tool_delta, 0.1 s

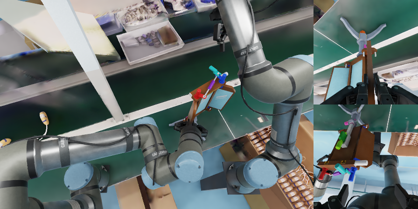R 288 515 504, 11 66 -74, 95 14 27, 88. L 132 704 279, 16 70 69, -97 -1 24, 15. Camera 1008, -2 89 46, 100 2 0

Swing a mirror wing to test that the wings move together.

R500500500500500500500 L500504500504500503499
